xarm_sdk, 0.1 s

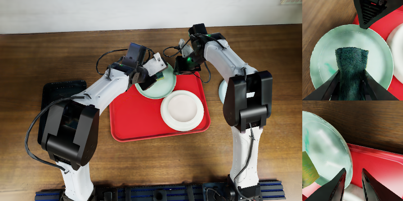R 480 -104 52, 9 39 -92, 19 -91 -36, 26. L 448 7 85, 37 -44 -82, -86 -50 -12, 33. Camera 66 24 790, 36 -1 -93, -4 -100 -1
right.set_servo_cartesian([480.4, -103.7, 51.7, -158.3, -9.1, 8.3])
right.set_gripper_position(234)
left.set_servo_cartesian([448.3, 7.4, 84.8, -171.7, -34.5, -64.6])
left.set_gripper_position(301)

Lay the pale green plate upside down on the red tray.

right.set_servo_cartesian([474.8, -97.9, 38.5, -158.5, -7.6, 8.4])
right.set_gripper_position(174)
left.set_servo_cartesian([448.1, 7.2, 84.7, -171.8, -34.6, -64.6])
left.set_gripper_position(197)
